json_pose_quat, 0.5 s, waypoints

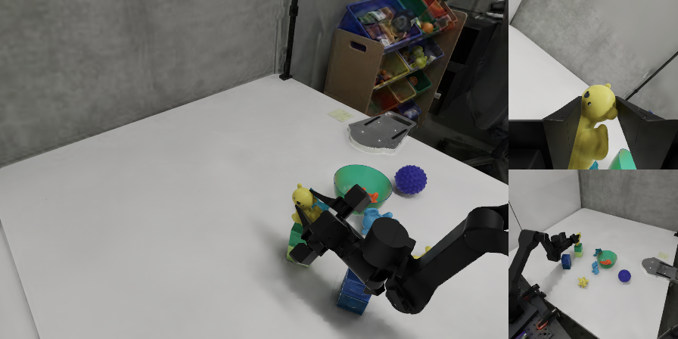R 584 90 183, 99 -12 7, -14 -74 66, 37. Camera 299 490 675, 57 -51 -65, -65 -76 2
{"arm": {"position": [0.584, 0.090, 0.183], "rotation": [0.298, 0.652, 0.202, 0.667], "gripper": 0.037}}

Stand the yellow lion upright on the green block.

{"arm": {"position": [0.579, 0.090, 0.172], "rotation": [0.331, 0.644, 0.235, 0.648], "gripper": 0.033}}
